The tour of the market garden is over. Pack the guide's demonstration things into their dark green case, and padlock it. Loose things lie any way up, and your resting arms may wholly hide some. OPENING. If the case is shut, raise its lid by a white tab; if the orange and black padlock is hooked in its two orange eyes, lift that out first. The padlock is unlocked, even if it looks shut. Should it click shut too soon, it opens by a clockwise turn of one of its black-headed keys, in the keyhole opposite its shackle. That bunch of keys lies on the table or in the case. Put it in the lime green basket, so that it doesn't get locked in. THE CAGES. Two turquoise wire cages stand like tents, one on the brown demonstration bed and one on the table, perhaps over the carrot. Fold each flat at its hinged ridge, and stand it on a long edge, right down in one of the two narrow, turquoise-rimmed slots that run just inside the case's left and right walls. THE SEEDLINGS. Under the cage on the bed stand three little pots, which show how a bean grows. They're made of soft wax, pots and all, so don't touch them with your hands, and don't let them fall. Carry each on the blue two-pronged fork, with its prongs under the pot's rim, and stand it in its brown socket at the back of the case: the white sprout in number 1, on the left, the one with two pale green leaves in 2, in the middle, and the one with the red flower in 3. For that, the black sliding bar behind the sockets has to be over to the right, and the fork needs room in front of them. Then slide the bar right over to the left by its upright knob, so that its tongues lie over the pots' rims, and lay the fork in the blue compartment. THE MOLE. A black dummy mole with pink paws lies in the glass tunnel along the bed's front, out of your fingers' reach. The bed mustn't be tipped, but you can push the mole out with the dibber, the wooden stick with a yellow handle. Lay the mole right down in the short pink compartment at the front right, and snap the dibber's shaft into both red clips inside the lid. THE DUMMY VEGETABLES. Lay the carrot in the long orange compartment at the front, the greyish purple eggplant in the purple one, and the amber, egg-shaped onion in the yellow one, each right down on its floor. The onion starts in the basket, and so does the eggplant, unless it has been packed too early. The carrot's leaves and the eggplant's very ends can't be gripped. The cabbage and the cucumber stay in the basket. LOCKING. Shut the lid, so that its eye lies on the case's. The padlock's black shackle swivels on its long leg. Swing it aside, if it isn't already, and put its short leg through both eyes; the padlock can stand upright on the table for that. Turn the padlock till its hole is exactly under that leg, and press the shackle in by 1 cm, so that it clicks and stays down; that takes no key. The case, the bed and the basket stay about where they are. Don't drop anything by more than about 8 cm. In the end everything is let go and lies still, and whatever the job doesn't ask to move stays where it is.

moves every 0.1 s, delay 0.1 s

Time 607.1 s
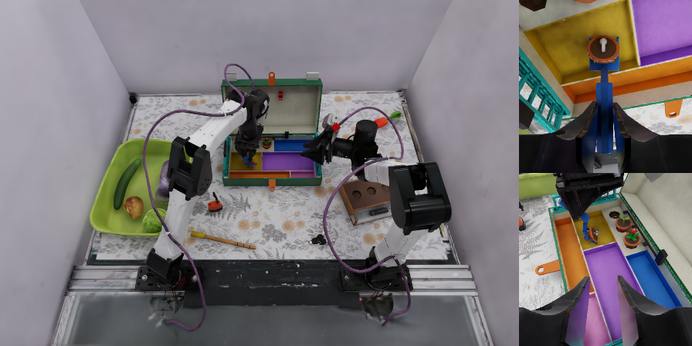C559 R529705392407514533534500594027 L485723396504599510596499472016

hold
L499500497
L498500494
L497500493497501502490
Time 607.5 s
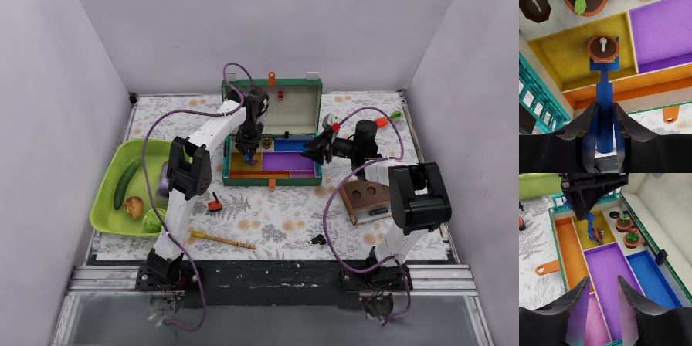C559 R529705392407514533534500594027 L486724398506599512596498473016

L497500493497501502490
L497500493497501502490
L497500493497501502490
L498500493497500502490
L498500494
L498500494
L498500495
L499500496
L499500497
